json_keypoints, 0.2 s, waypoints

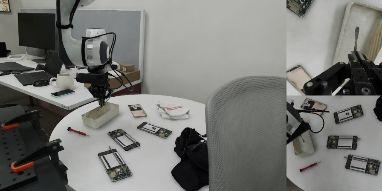R 512 250 89, 8 5 -100, -61 79 -1, 4. Camera 110 -545 465, 59 72 -35, 78 -62 4
{"arm": {"points": [502.6, 244.6, 208.6, 519.3, 240.8, 89.2, 504.7, 259.9, 89.0]}}

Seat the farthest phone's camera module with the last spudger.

{"arm": {"points": [554.0, 143.3, 222.6, 579.5, 174.6, 109.1, 560.8, 183.0, 109.1]}}
